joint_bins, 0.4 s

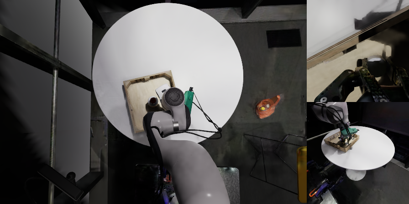R joints 11 27 -2 -126 1 151 -68, 551 80 19, 0 -2 -100, -97 23 -1, 38. Camera 453 158 910, 14 0 -99, 1 -100 0

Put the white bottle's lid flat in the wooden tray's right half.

128 128 128 128 129 128 127 1
